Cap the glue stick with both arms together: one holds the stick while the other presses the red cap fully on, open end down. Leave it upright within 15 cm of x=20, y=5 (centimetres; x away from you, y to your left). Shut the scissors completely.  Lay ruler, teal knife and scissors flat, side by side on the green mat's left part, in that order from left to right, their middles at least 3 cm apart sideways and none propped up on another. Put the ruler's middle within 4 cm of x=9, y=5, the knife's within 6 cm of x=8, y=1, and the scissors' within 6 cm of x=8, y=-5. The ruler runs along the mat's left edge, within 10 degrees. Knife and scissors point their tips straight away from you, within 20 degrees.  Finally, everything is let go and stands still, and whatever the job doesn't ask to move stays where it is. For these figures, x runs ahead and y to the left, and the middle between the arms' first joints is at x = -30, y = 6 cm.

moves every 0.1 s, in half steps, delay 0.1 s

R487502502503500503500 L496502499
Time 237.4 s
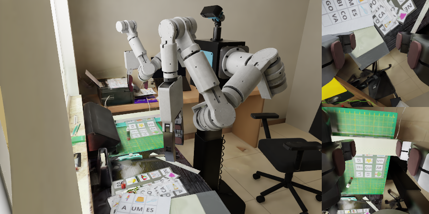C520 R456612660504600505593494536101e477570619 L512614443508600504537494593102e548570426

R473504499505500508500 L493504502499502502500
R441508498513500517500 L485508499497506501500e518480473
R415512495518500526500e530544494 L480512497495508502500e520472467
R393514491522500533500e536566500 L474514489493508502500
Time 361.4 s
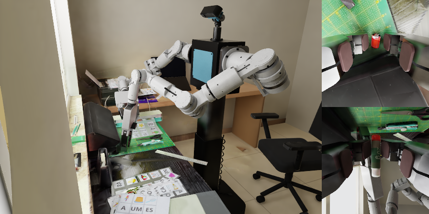C520 R451646587525542413596497527024e488596732 L445672548482598503482500402041e526581494

hold
L500500500500500500505
hold
hold
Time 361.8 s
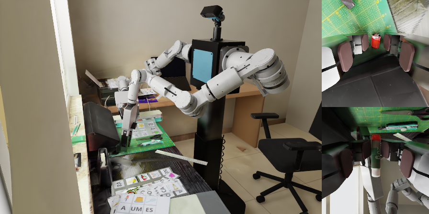C520 R451646587525542413596497527024e488596732 L445672548482598503482500402042e526581494

hold
L500500500500500500507
hold
hold
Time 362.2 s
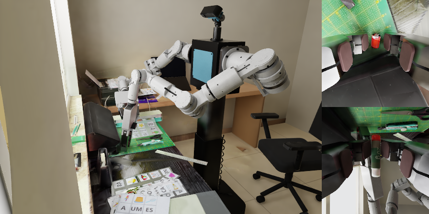C520 R451646587525542413596497527024e488596732 L445672548482598503482500402045e526581494

hold
hold
hold
hold
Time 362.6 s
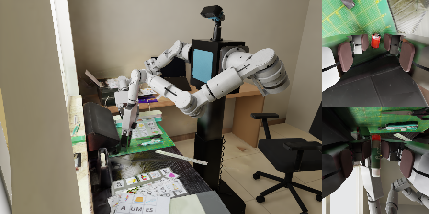C520 R451646587525542413596497527024e488596732 L445672548482598503482500402046e526581494

L500502500
L500504500
L500504500500500500506
L500504500
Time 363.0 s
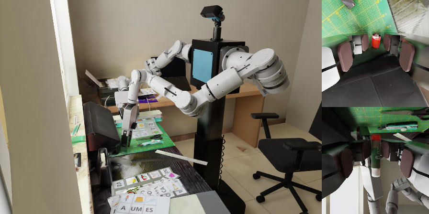C520 R451646587525542413596497527024e488596732 L445672548482598503482500402046e526581494

L500502500
hold
L500500500500500500484
L500500500500500500480
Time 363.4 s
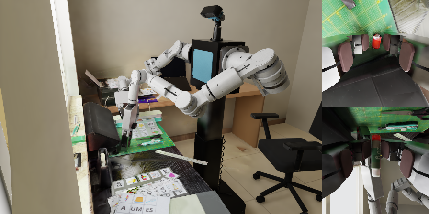C520 R451646587525542413596497527024e488596732 L445672549482598503482500402027e526581494

hold
L500500500500500500508
hold
hold
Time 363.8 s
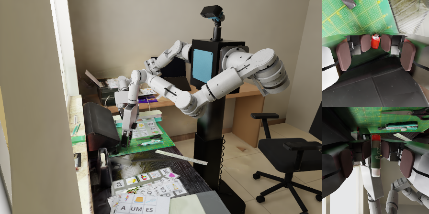C520 R451646587525542413596497527024e488596732 L445672549482598504482500402022e526581494

hold
hold
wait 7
L503488499
L504476499
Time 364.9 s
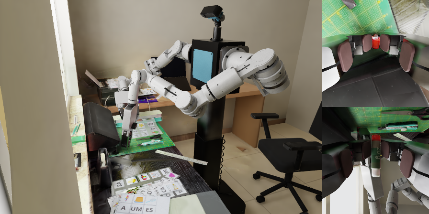C520 R451646587525542413596497527024e488596732 L446672548483598503482500402021e526581494

L515462499
L525452501
L523460500
L519470500
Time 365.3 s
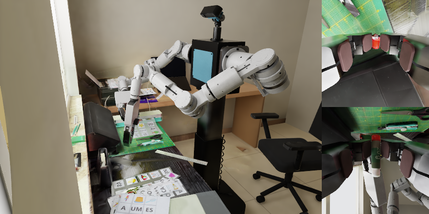C520 R451646587525542413596497527024e488596732 L450664548483598503482500402021e526581492

L511484500
L502496501
hold
hold
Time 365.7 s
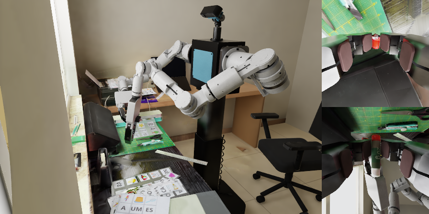C520 R451646587525542413596497527024e488596732 L451662548482598503482500402021e526581491

L500486500
L500472500
L497476514517500506500
L495484526535498510500
L499500527546496514500
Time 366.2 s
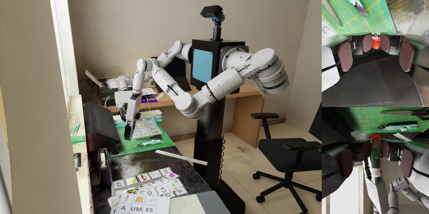C520 R451646587525542413596497527024e488596732 L450656551478596515482511402021e530587484

L498502535553496519500
L501508532554494522500
L503508533551490523500
L507508532549488524500
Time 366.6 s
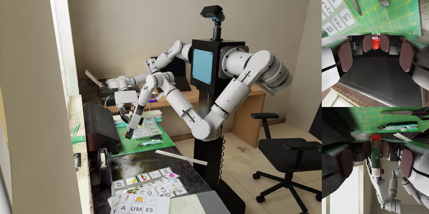C520 R451646587525542413596497527024e488596732 L449656560462578549481546413021e551611469

L508504531547488528500
L512500526543488533500
L513494522543486535500
L521484514534486540500
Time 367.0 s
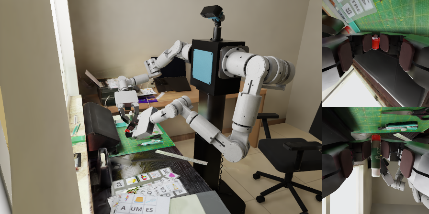C520 R451646587525542413596497527024e488596732 L448652567440544566473567431021e585629463

L525478507522484544500e647526493
L534454495511488551500
L537434479502492558500
R504498489 L538418460488498562500
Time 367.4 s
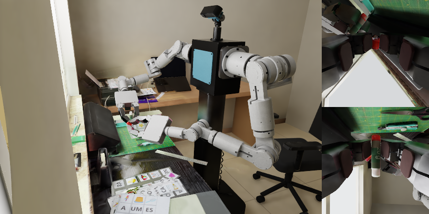C520 R451646587525542413596497527024e487597731 L453638566423507564451558435021e610632457

R511496476500498500500 L536406447478502560500
R520488450500494500500 L537404439473508558500
R529482425500492500500 L536404436470514555500
R537476403499490502500 L530416441470516547500e472446407
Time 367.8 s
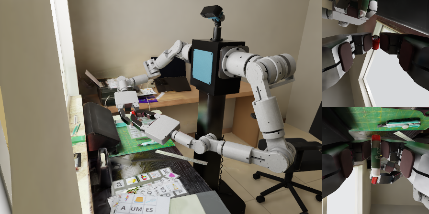C520 R454645577528543414596497529024e484598725 L461616553428485568430519431021e614626443

R545474393501488503500 L524428445472516541500e476452432
R540470400499490502500 L512476466482508526500
R534470412497492501500 L501516485495502507500
R529472425e475494457 L503518499
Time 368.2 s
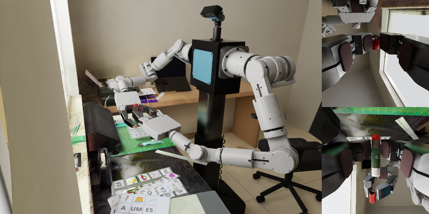C520 R462640557533543416593498536024e478600713 L464610546437482575424497435021e611619432

R525468430e476488466 L500506500
R520476452 Le508510513
R514482467 Le507510515
R505492485
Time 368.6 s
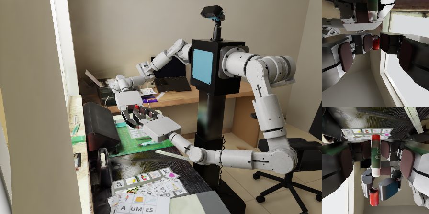C520 R466636547534543416593498536024e474599706 L465611546437482576424497436021e611620433

R501498496
hold
hold
L502506501
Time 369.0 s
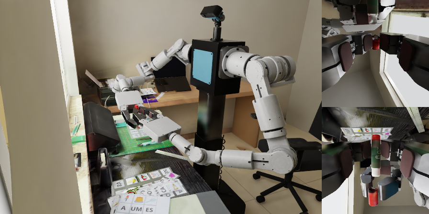C520 R466635546534543416593498537024e474599705 L465611546437482575424497435021e611620434

L506512502
L505518504
L505522504
L504520501
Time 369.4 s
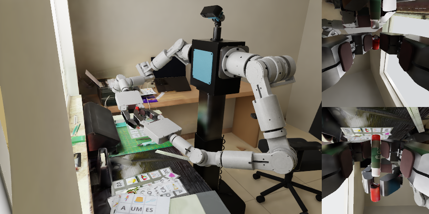C520 R466635546534543416593498537024e474599705 L466614547437482576424498436021e612621435

L500518500
L500508500e505510515
Le506508513
hold
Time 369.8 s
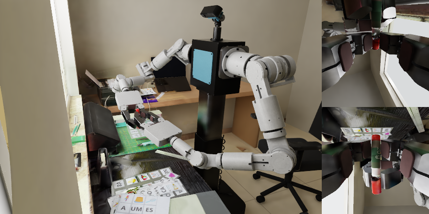C520 R466635546534543416593498537024e474599705 L466616547437482576424497436021e613622437

hold
hold
L500508500
L497512501
L497514501
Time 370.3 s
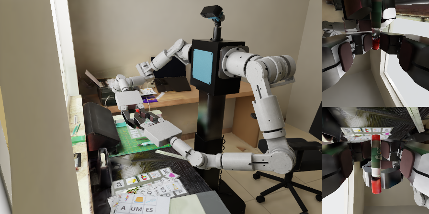C520 R466635546534543416593498537024e474599705 L466618547437482576424498436021e613623437

L500512500
L500508500
hold
hold
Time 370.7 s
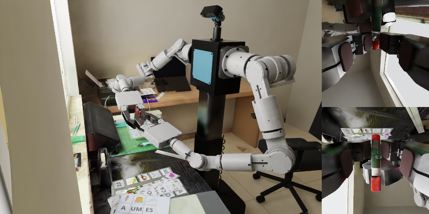C520 R466636546534544417593498537024e474599705 L466619547437482576423497436021e613623438

hold
hold
R499500502
hold
R499500502
hold
hold
hold
hold
R497500501
hold
hold
R499500502
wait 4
R497500501
hold
R497500501
hold
hold
hold
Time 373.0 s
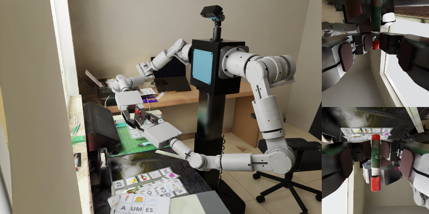C520 R466635546534543417593498537024e474599705 L466619547437482576423497436021e613624438

hold
hold
R497500501
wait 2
L500502500
hold
L500502500
hold
L500504500
Le505506510
Le505506510
hold
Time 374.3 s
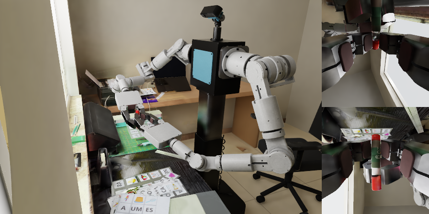C520 R466636547534543417593498537024e474599705 L466619547437481576423497436021e613624439

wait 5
L500502500
L500504500
L500504500
hold
